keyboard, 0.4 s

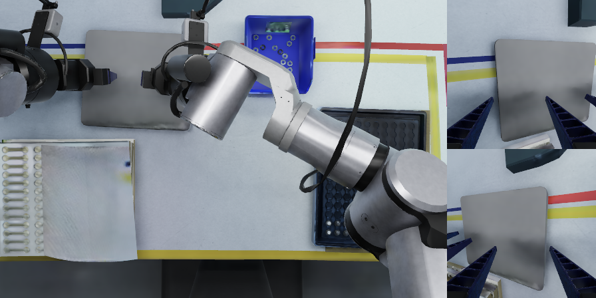R -112 799 149, -35 89 28, 92 38 -5, 90. L -276 801 161, 27 93 24, 96 -26 -6, 89. Camera 848, -2 100 2, 100 2 0

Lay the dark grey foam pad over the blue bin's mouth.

R> a9 f9 w1 x1 L> d9 f9 s1
